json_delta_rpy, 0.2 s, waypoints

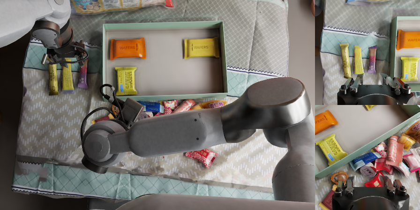R 313 71 59, 33 -17 -93, -45 -89 0, 56. L 445 257 114, -8 -1 -100, 11 -99 0, 36. Camera 117 9 1176, 21 1 -98, 7 -100 0

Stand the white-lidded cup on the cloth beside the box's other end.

{"right": {"position": {"x": 2.3, "y": -2.0, "z": -5.6}, "rotation": {"roll": -0.5, "pitch": 0.1, "yaw": -0.1}, "grip": 0.62}, "left": {"position": {"x": 0.0, "y": 0.1, "z": 0.0}}}
